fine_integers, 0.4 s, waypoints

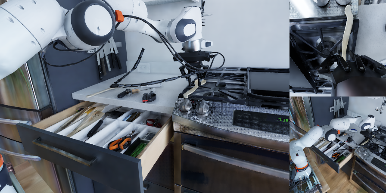R 824 -98 71, 15 -2 -99, -20 98 -5, 44. Camera 39 -502 318, 68 65 -33, 68 -73 -6
82382,-9818,7093,-3070,29824,-472,4353

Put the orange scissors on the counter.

76736,-7583,11477,-3271,30089,-405,4365
